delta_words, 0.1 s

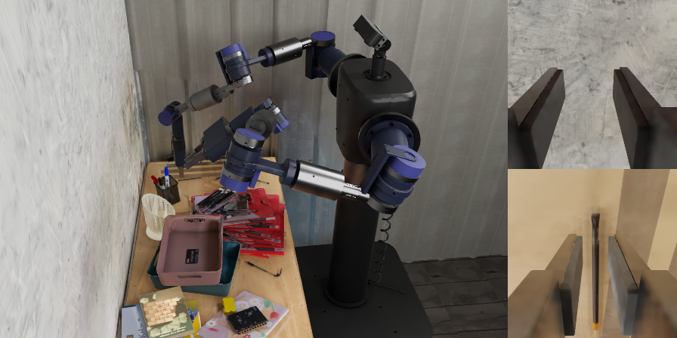R -307 1293 1858, -1 100 0, -18 0 98, 14. L -209 944 1418, -78 61 -10, 13 0 -99, 28. Camera 1333, 0 56 83, 100 0 0

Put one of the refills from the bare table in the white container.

R left 1 down 2 near 1 tipaway 0 close 2 L right 1 down 3 away 1 tipaway 0 close 1
